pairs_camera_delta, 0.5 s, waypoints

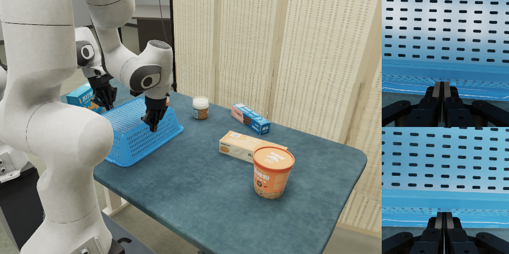R -138 1 1100, -14 76 63, 56 -46 68, 1. L -332 -72 1222, 24 87 43, -54 49 -68, 1. Camera 626, -1 -87 -49

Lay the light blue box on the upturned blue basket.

R: position x=+16 y=-30 z=-14 rotation rx=-1.3 ry=+1.7 rz=-3.0 grip=-1 | L: position x=-15 y=-26 z=-3 rotation rx=-1.4 ry=+1.2 rz=+0.8 grip=+40
